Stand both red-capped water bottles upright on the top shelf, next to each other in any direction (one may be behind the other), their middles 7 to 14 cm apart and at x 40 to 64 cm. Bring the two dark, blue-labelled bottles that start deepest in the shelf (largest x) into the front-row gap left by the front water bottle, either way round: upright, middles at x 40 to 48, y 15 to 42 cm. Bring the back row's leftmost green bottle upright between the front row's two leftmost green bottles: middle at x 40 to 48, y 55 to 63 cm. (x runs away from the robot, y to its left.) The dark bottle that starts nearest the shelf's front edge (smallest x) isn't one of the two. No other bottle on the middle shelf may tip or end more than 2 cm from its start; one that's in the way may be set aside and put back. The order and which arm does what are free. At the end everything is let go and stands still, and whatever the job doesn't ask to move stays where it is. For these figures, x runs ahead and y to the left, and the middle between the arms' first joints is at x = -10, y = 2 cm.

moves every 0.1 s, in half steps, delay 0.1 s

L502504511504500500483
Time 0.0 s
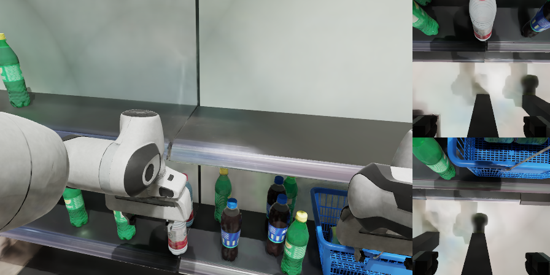C527 R592620344500600499598500478079e565535233 L468624373497600498598502479079e444535263

L504510519510500497483
L508520537519500496500
L511528549524500493506
L514532562530502491500
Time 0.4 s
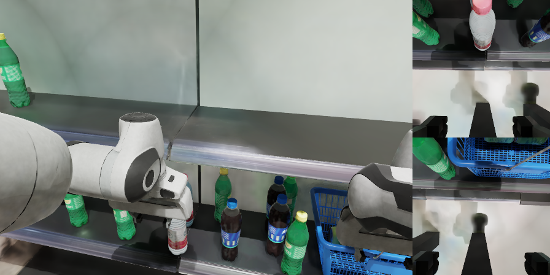C527 R592620344500600499598500478078e565535233 L469626379500600508598502479059e445534265

L514534566532502490500
L515532563534500491500
L515530561533500492500
L513526557530500491500
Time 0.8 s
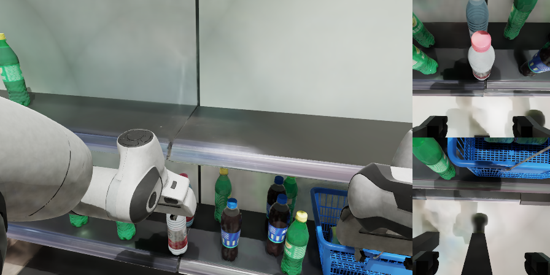C527 R592620344500600499598500478078e565535233 L472631392506595531598501478059e447530276

L513526557530500491500
L512522551526500493500
L512520544523500496500
L509512534516500495500
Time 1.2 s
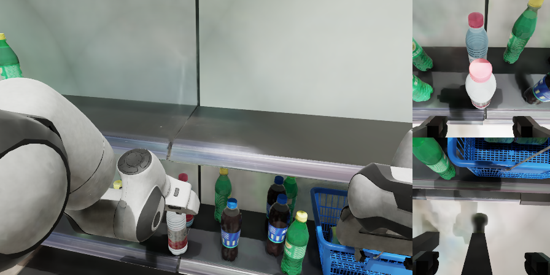C527 R592620344500600499598500478078e565535233 L474636403511586550598500478059e450528291

L506508529512500497500
L502504515
L501502506
hold
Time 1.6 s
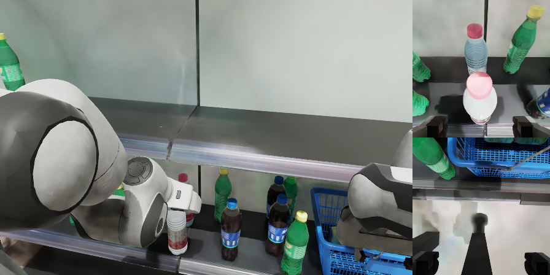C527 R592620344500600499598500478078e565535233 L475637407512582556598500478059e452528299

hold
L501502513503498498500
L504506526510498497500
L509514542517500497500
L510522548519500496500
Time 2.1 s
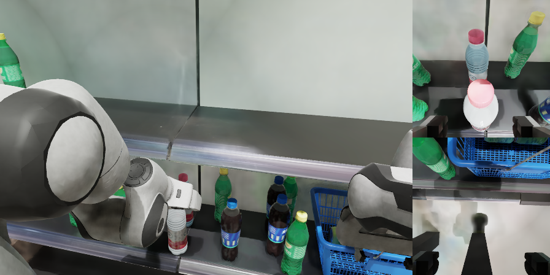C527 R592620344500600499598500478078e565535233 L476638411513579560598500479059e453529304

L510518543517498497500
L507516535512498497500
L506508522509500499500
L504506514
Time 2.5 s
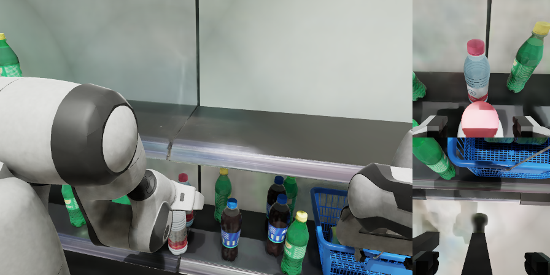C527 R592620344500600499598500478078e565535233 L478641419514572568598500480059e456532317

L501502506502500499460
L499502503502500499460
L500502500500500500460
L500502500500500500467
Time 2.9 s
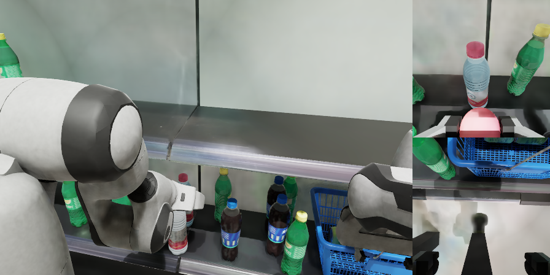C527 R592620344500600499598500478078e565535233 L478641420514570570598500480033e457533319

L500502500500500500467
L500504500500500500467
hold
hold
hold
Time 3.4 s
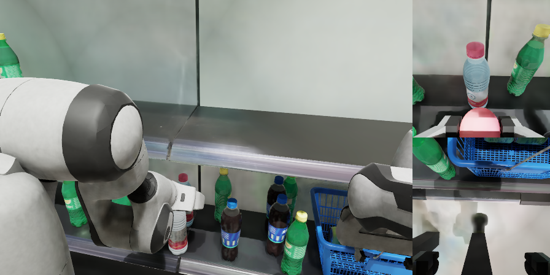C527 R592620344500600499598500478078e565535233 L478641420514570570598500480033e457532319

hold
L496482493
L493462488
L474434460500498500490
L460416440503496501490
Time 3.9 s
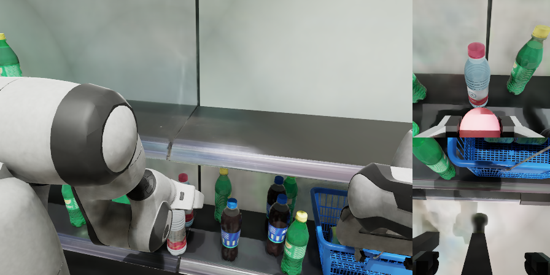C527 R592620344500600499598500478078e565535233 L477638418514571569598500480033e455531313

L445406428501496502490
L445398435502496499490
L444386450502496499490
L443386452500496500490
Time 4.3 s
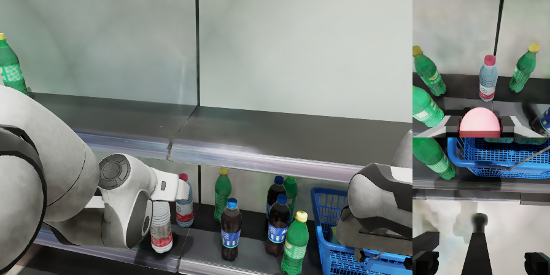C527 R592620344500600499598500478078e565535233 L466619405512571570599500484033e447530280

L444386454501496502490
L448384456
L451382464503496501490
L453378472
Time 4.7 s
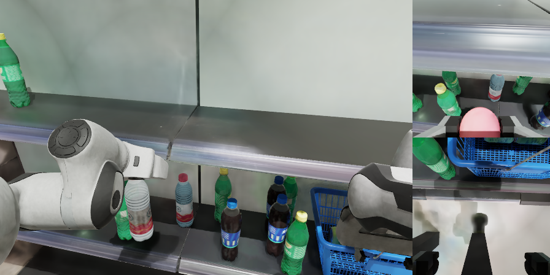C527 R592620344500600499598500478078e565535233 L455597396510570570599500487033e442542250

L458372485500496500490
L461370493
L463368501
L464368503501498502490
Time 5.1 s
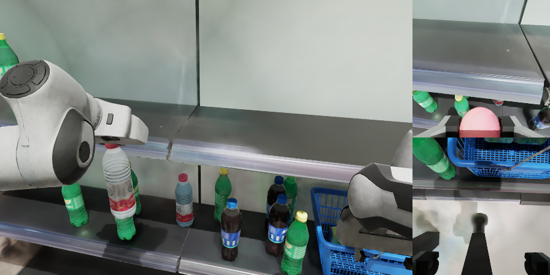C527 R592620344500600499598500478078e565535233 L446572393508571570599499489033e442549241

L466368506
L469368511501496502490
L470370520
L472374526
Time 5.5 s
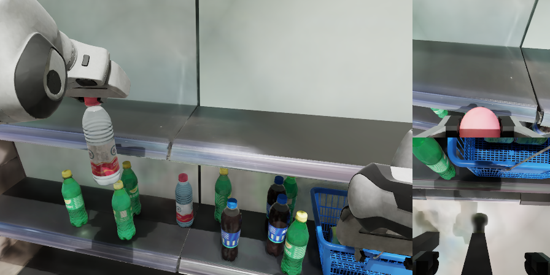C527 R592620344500600499598500478078e565535233 L439547394506570571600500491033e442545245

L479392550500498500490
L485408568
L493434597
L494448614502498499490
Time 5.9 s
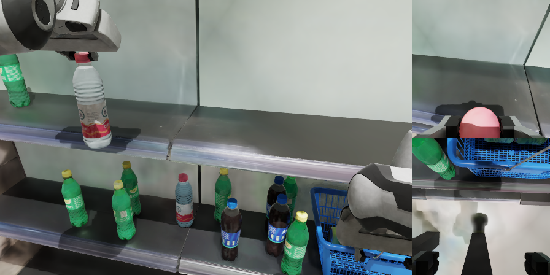C527 R592620344500600499598500478078e565535233 L435528406505571570600501493033e442537260

L495474620
L498488618
L500510586
L498520562
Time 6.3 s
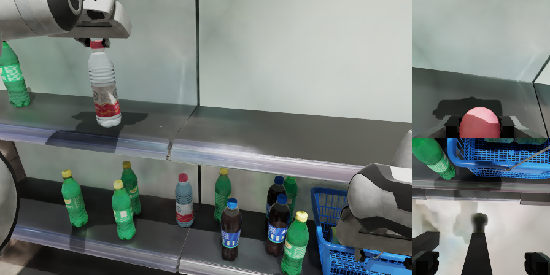C527 R592620344500600499598500478078e565535233 L435526431504571570600501494033e443530281

L497522523
L498516504
L500502493
L500502493
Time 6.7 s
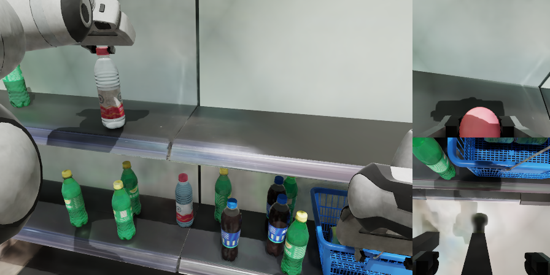C527 R592620344500600499598500478078e565535233 L434531437504570571600500494033e444529287

L502502496
L502502496
L501502497
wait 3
L499502498499498498514
L500502500499498498513
L500502500500500500513
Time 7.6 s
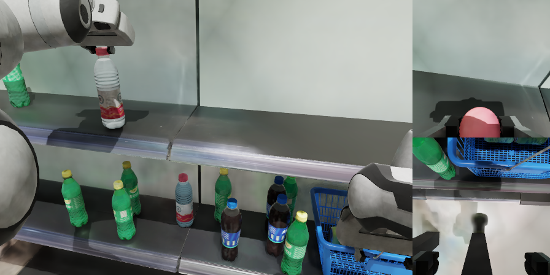C527 R592620344500600499598500478078e565535233 L434531436504571571600500494037e444529286

L501496502
L500490500
L500496500
hold
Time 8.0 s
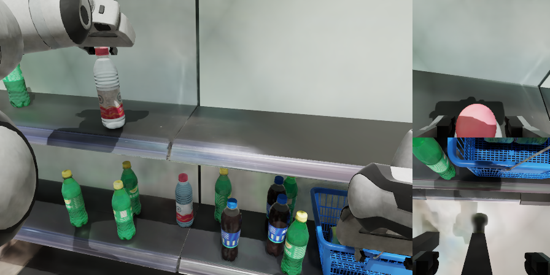C527 R592620344500600499598500478078e565535233 L434531436504570571600500494045e444529286

L497504483503500501516
L496510465508502502516
L493532446513502502510
L490550441514504501500
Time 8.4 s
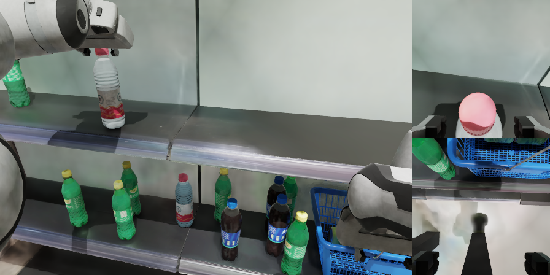C527 R592620344500600499598500478078e565535233 L434533432505568573600501493062e443530281

L483576445515504502500
L477590446515504502500
L471606448516506500500
L469608449517508497500
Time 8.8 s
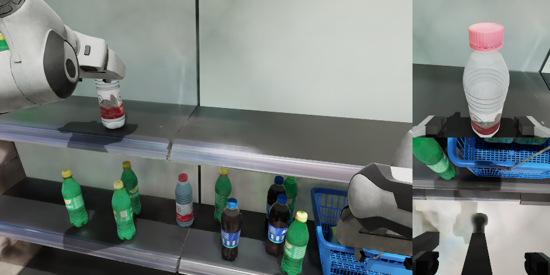C527 R592620344500600499598500478078e565535233 L430548420506560579600503491062e439534266

L468610451517508497500
L471608452517508497500
L473608458514508496500
L472610461513510495500
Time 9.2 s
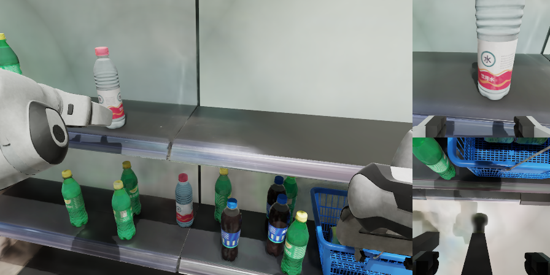C527 R592620344500600499598500478078e565535233 L423572410511552585599502486062e429541257

L476614475512510493500
L481616488512510493500
L490604518510508494500
L496588540508506493500
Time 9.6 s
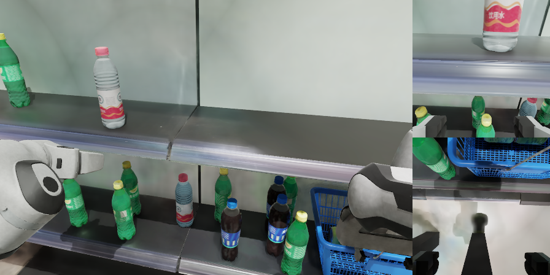C527 R592620344500600499598500478078e565535233 L418596406519545587598498480062e410549258

L502574566506506494500
L503572580506506494500
L506570595506506494500
L508570598507506496500
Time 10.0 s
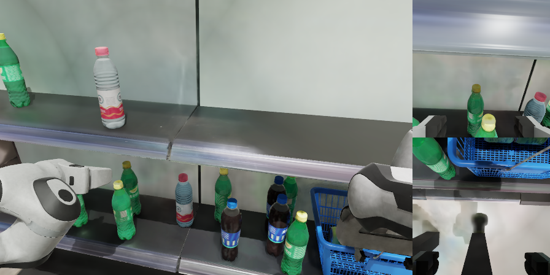C527 R592620344500600499598500478078e565535233 L419612419525541588597494476062e392557278

L509568604507506496500
L513562607505506497500
L514546601504504500500
L511534592504504502500
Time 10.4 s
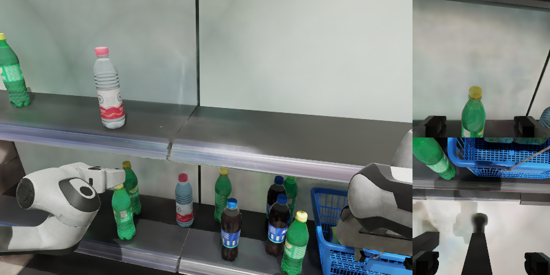C527 R592620344500600499598500478078e565535233 L422625440530537588595492471062e381570304

L511522568
L508520551499502503500
L504510523
L501502506
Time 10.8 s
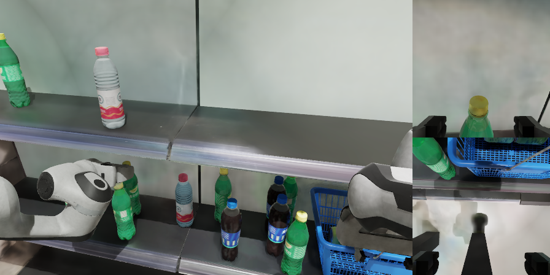C527 R592620344500600499598500478078e565535233 L425630453531536588595494469062e381575318

L496500498
hold
hold
hold
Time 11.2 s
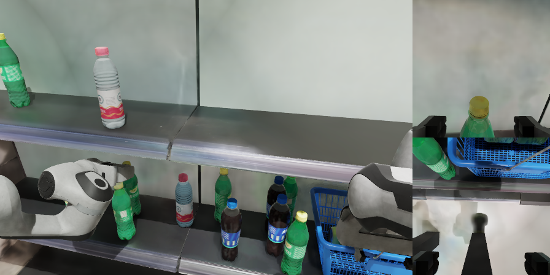C527 R592620344500600499598500478078e565535233 L425630453531537588595494469062e381575319

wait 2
L505508525499502503500
L511516549
L519526566497504507500
L521534562496504509500
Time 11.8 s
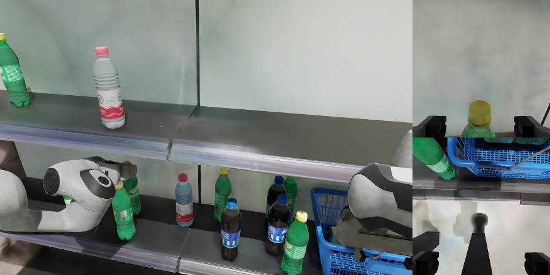C527 R592620344500600499598500478078e565535233 L426632459531538587595496468062e383575324

L511528538496504509500
L503518521499502505500
L499508505498502501460
L498506501500500500460
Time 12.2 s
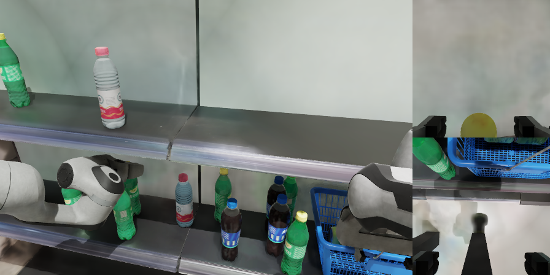C527 R592620344500600499598500478078e565535233 L429636466531541586594500466054e387577332

L500500500500500500460
L501500502500500500471
L501500502500500500471
L501500502500500500471
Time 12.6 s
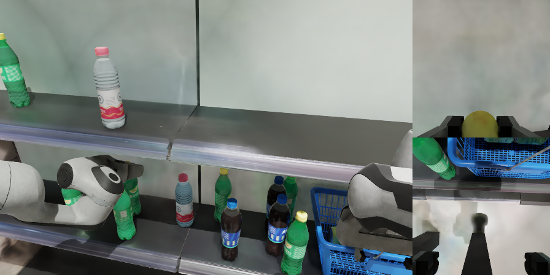C527 R592620344500600499598500478078e565535233 L429637466531541586594500466030e387576332

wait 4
L498488497
L497478495
L479472477
L466474460
L440482436
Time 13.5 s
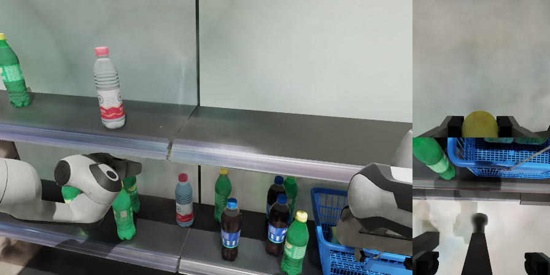C527 R592620344500600499598500478078e565535233 L426634464531542586594500466030e386574329

L431482425502500499490
L427482425
L430488430
L449506449
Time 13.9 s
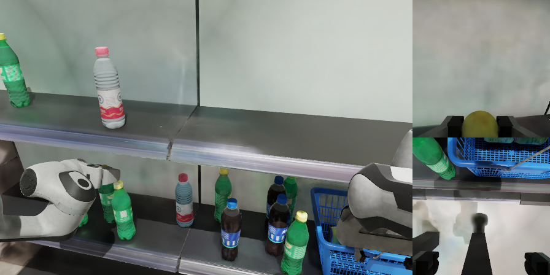C527 R592620344500600499598500478078e565535233 L411632450530542586594500467029e380574312

L464518463
L489524486
L500520496503502501490
L501506502
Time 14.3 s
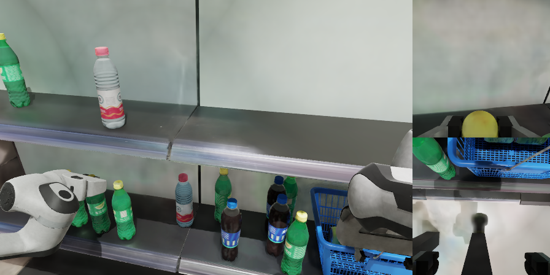C527 R592620344500600499598500478078e565535233 L405636443531542586594499466030e376578302

hold
hold
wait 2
L500500500500500500517
L500500500500500500517
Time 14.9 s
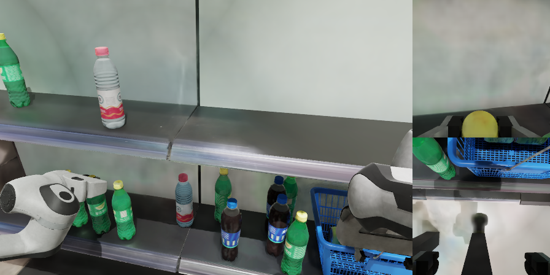C527 R592620344500600499598500478078e565535233 L405637443531541586594500466030e376579303

L500500500500500500516
hold
hold
hold
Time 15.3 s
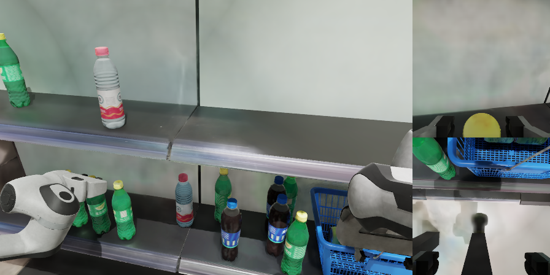C527 R592620344500600499598500478078e565535233 L405637443531541586594500466046e376579303

hold
hold
hold
L502490503501502502516
L504478507504504502516
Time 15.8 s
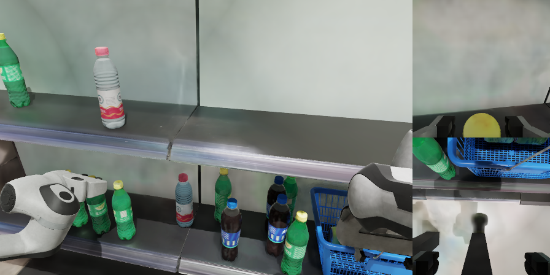C527 R592620344500600499598500478078e565535233 L405637443531541586594500466048e376579303

L510472508504506502510
L514474508504506502500
L526478505504506502500
L535480507503506501500
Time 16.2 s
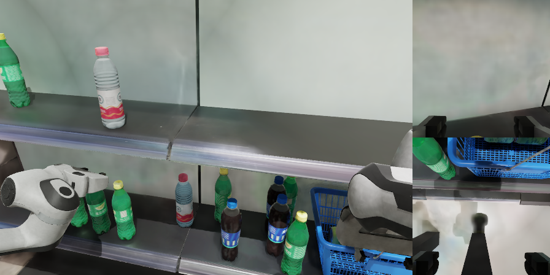C527 R592620344500600499598500478078e565535233 L407631445534539586593503462062e376579303

L552484506503508501500
L561488505504508500500
L575492501504508500500
L579496499503508498500
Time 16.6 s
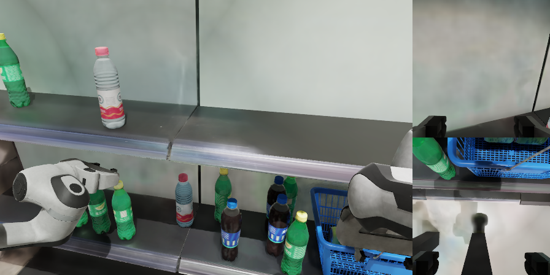C527 R592620344500600499598500478078e565535233 L419628446539537584590504457062e377578306

L583498499503510498500
L583498499503512498500
L585502498503512498500
L586502500503510498500
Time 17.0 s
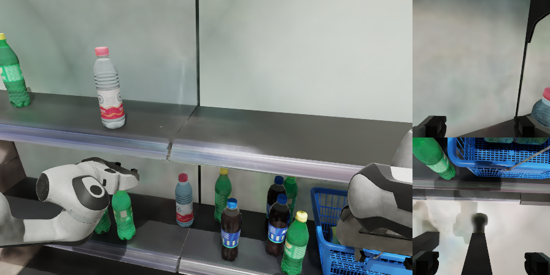C527 R592620344500600499598500478078e565535233 L437628446547534581586504449062e378579313

L588508499503510501500
L588510499502510499500
L579514499502510499500
L572516499501510497500
